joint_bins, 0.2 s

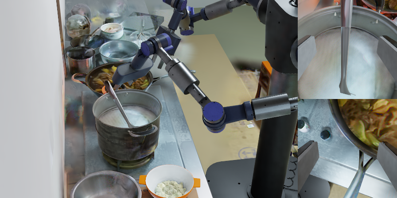R joints 140 -52 -107 -113 52 117 31, 483 -299 278, 40 15 -90, 34 -94 0, 59. L joints 13 83 -39 -62 -62 77 5, 672 6 358, 26 -52 -81, -90 -44 0, 61. Camera 806 1764 1453, -11 -83 -55, -99 14 0

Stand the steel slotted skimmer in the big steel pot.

done
